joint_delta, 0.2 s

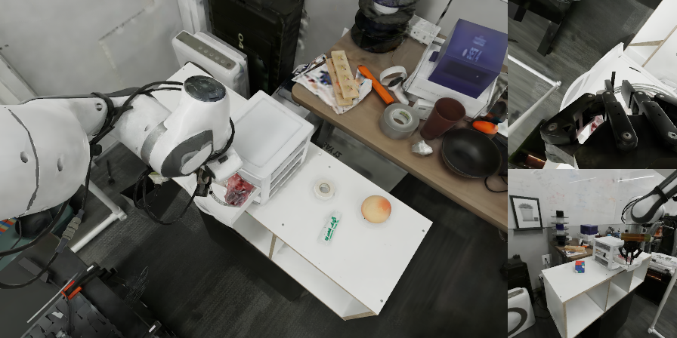R joints 0 16 3 -122 2 131 55, 535 30 390, -14 5 -99, 81 58 -8, 20. Camera 359 -278 1142, 35 29 -89, 64 -76 0

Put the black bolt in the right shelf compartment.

R500501500477499539500501
